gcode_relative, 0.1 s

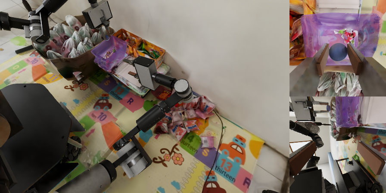R 533 -166 403, -8 95 -30, 3 -30 -95, 68. L 625 127 378, 2 -20 -98, -99 -12 0, 30. Camera 249 -546 916, 37 35 -86, 69 -72 0

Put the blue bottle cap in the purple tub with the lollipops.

T1 G91 G1 X0.0 Y0.0 Z0.0 A0.0 B0.0 C0.0 S68.6
T2 G91 G1 X0.6 Y-1.0 Z-10.1 A0.0 B0.0 C0.0 S24.2
